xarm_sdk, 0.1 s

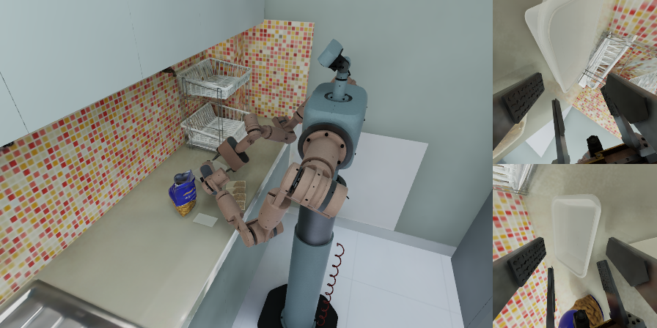R 525 -115 85, 63 -16 -76, -73 19 -65, 82. L 540 -70 71, 37 -83 -42, 51 -19 84, 81. Camera -70 995 951, 31 -76 -56, -93 -38 0
right.set_servo_cartesian([524.6, -115.1, 85.4, -139.3, 0.1, -104.5])
right.set_gripper_position(846)
left.set_servo_cartesian([540.3, -69.9, 70.6, 116.5, 20.8, 34.2])
left.set_gripper_position(845)

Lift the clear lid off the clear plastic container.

right.set_servo_cartesian([524.6, -115.1, 85.3, -139.3, 0.1, -104.5])
left.set_servo_cartesian([540.5, -70.0, 70.0, 116.3, 20.9, 34.3])
